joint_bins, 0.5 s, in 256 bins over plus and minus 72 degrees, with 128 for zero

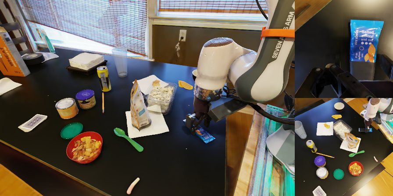R joints -4 8 7 -171 -23 177 53, 288 54 18, -3 -1 -100, 43 90 -2, 69. Camera 213 501 479, 48 -65 -59, -82 -58 -3

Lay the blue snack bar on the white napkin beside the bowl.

127 128 129 128 127 128 128 201
